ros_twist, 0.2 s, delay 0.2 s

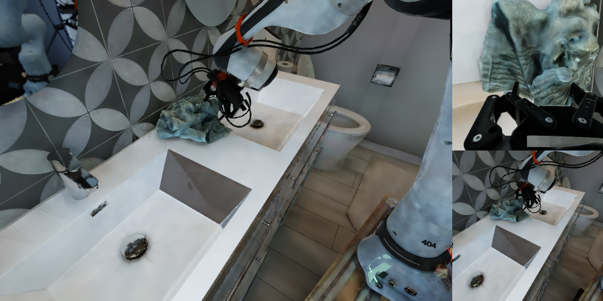R 682 35 181, 45 31 -84, 83 19 52, 88. Camera 63 500 647, 57 -50 -65, -65 -76 0

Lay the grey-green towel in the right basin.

twist: {linear: {x: 0.016, y: 0.013, z: -0.023}, angular: {x: 0.00, y: -0.02, z: 0.00}}
gripper: {position: 0.088}
